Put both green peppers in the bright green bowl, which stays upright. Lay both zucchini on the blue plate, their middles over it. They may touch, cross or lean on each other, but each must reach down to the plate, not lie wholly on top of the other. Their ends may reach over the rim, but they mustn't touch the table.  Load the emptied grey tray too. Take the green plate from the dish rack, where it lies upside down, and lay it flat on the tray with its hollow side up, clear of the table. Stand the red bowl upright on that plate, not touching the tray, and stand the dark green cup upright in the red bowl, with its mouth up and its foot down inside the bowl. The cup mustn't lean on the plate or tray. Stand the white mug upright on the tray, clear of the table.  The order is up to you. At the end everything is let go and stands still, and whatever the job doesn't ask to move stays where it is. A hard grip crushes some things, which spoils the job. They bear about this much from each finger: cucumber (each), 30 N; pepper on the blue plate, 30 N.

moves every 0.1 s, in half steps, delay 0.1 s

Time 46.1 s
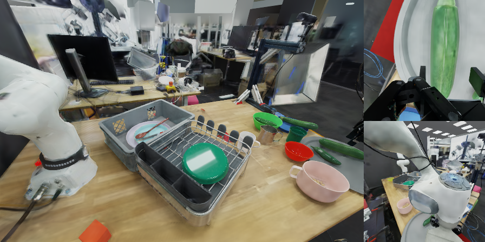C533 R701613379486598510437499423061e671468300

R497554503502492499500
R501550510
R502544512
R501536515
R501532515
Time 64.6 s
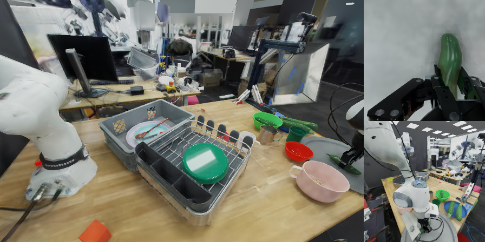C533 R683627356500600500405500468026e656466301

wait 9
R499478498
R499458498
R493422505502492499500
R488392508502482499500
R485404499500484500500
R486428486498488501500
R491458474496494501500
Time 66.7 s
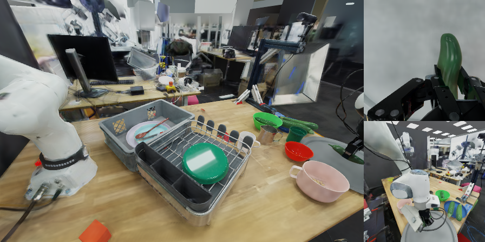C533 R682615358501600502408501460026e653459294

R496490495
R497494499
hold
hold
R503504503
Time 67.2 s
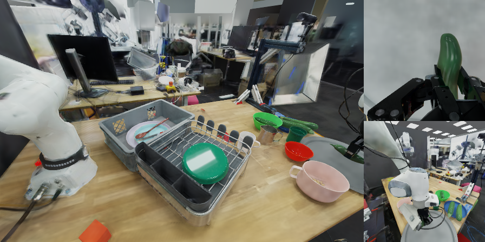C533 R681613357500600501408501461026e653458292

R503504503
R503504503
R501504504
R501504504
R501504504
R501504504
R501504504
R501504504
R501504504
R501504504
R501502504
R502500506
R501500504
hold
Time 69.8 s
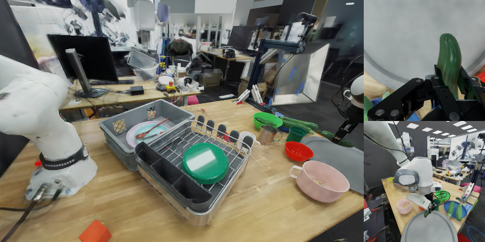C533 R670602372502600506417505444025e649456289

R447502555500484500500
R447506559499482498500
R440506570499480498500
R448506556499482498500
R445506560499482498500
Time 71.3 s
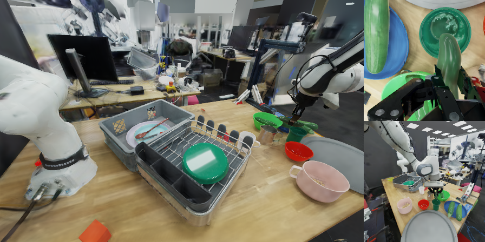C533 R640601405503599511440511421025e639468302

R447506561499480498500
R445514562499478498500
R444520564499478498500
R447522561499478498500
R460538548499482498500
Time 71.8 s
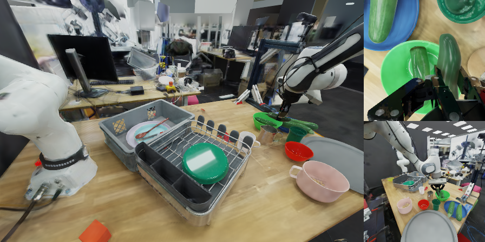C533 R631603415504599513449514415025e636475307

R471548533499484498500
R482552521499486498500
R486548515500488500500
R486534515500490500500
R488526513501492502500
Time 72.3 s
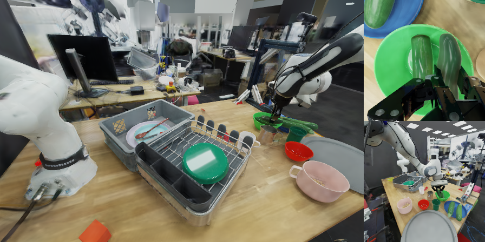C533 R628611419505599512454513412025e634482311

R488522513503492501500
R489522510503494503500
R491522510503494503500
R491524510503494503500
R491522510503494503500
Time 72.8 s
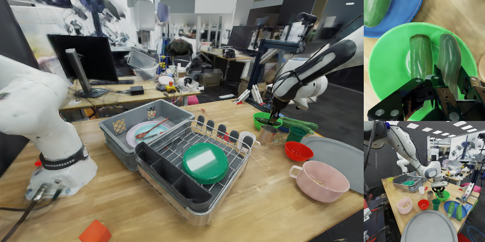C533 R628614419505599512455513412025e634485313

R491516510503494503500
R491510510503496503500
R491506510503496503500
R490504508503496503500
R492504507503496503500
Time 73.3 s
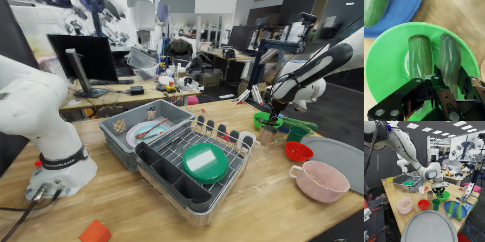C533 R628616419506599512456514411025e634486314

R492504507503496503500
R491504505501496504500
R495502504
hold
hold
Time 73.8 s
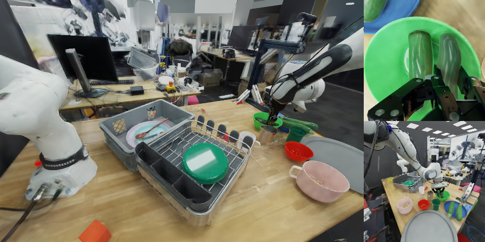C533 R627616420504599513457514411025e634487314

hold
hold
hold
hold
hold
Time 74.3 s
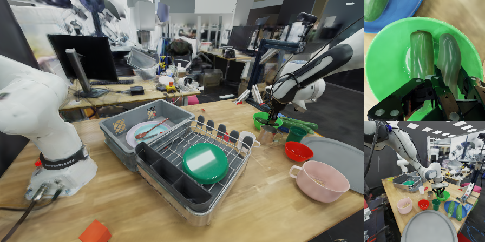C533 R627616420504599513457514411025e635487314

hold
hold
R499500498500500500510
R499500498500500500510
R499500498500500500508
hold
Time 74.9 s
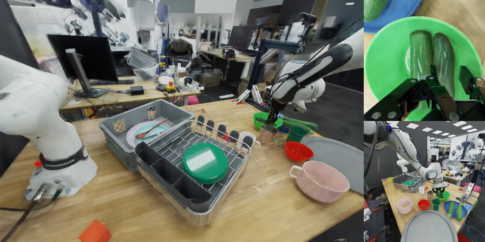C533 R627616420504599513457514411036e635487314

hold
hold
hold
hold
hold
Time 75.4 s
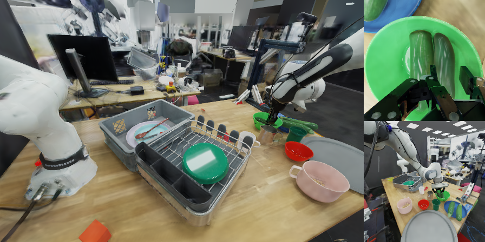C533 R626616420503599513457514411036e635486313

hold
R500472494
R499442490
R491418480499506504500
R484400465497512510500
R466412440492518513533
R451428420488522515534
R436444408487524517530
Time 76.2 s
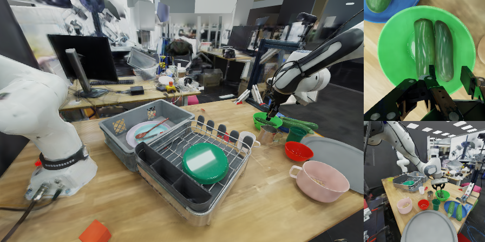C533 R622603420498599515452513413049e635479310

R428458402485524518520
R428466402485524518510
R430468402485524518500
R451472420488520513500
R451472422488520513500
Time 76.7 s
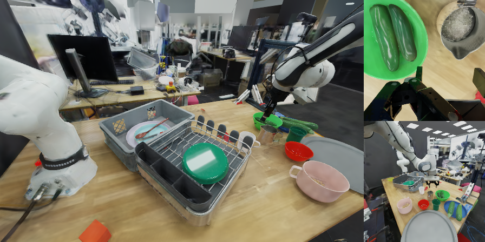C533 R607599408488599511441502419070e634471304

R447470421488522513500
R437468416486524515500
R450472429489520510500
R447470427487520511500
R446470426488522513500
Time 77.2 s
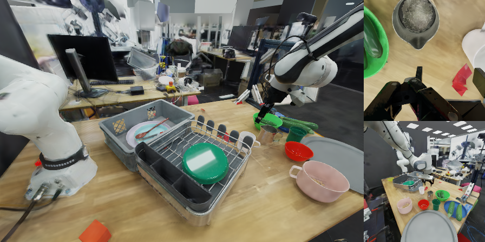C533 R596596398481598507433493426070e633467299

R438468420486524515500
R452472430489520510500
R450470431489520510500
R447470427487520511500
R437468424486522514500
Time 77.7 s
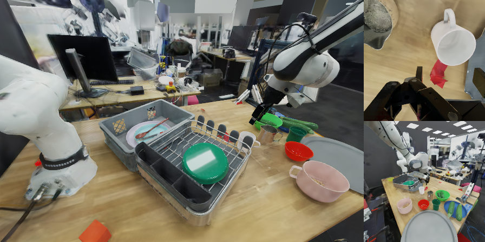C533 R585593389473596504427482434070e632463295

R452472434489518510500
R451470432489520510500
R448470431487520511500
R440468426486522514500
R453472438489518510500
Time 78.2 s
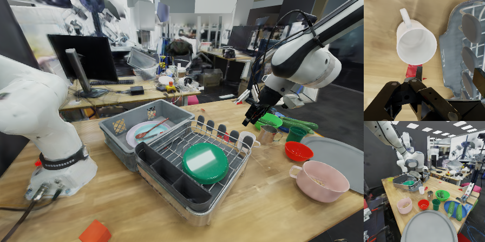C533 R573590379465594500423471444070e631460291

R452472436488520508500
R450472435486522509500
R439470430485522512500
R452474441488518508500
R451474439488518508500
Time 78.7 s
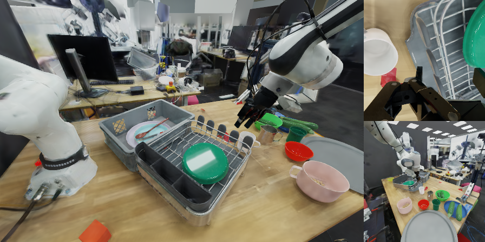C533 R561587369457590496421460454070e630458287

R448474438488520508500
R442472431485522512500
R454476442488518508500
R454484442487518507500
R458492447487518507500
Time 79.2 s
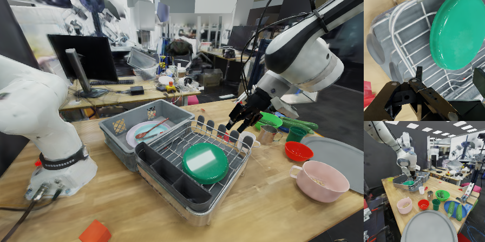C533 R550584360450587494420452465070e629457285

R458498447487518507500
R468500456489514506500
R478510467491514503500
R488518477492512503500
R492522484492512503500
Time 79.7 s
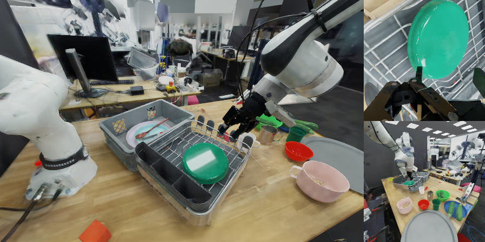C533 R543585353446584493420446474070e628457284

R493524486492508503500
R493522487494506502500
R495520491494504502500
R494518494496504501500
R492516494497504503500
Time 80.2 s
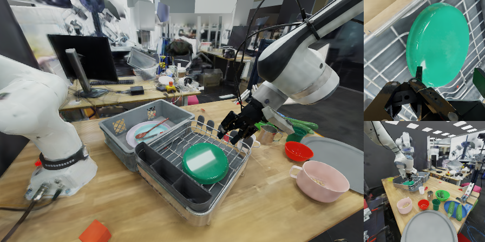C533 R542589351444583491420444479070e627458286

R490512497
R493506498
R496502501
R497498503
R498496505
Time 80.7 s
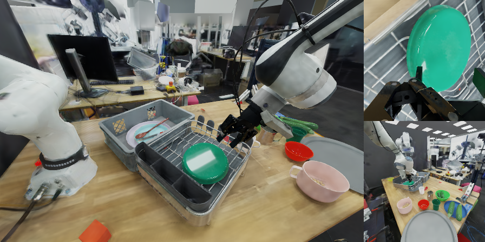C533 R542591350444582492420443481070e626459287

R495496504
R497496503
R497498503
hold
hold
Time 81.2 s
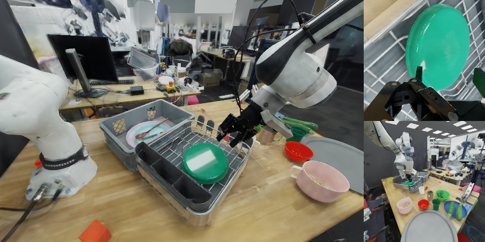C533 R541591350443582492420443481070e627459287

hold
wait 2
R502524499
R503540497498496501500
R505552496
R504554499
